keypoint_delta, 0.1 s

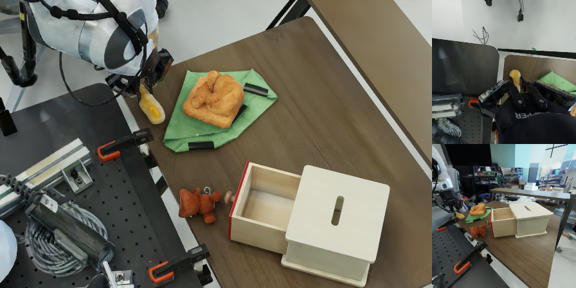R -137 1235 896, 1 100 1, 85 -1 53, 22. Camera 1265, 0 85 53, 100 -1 0

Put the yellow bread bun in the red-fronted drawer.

R514424477507498518468500497
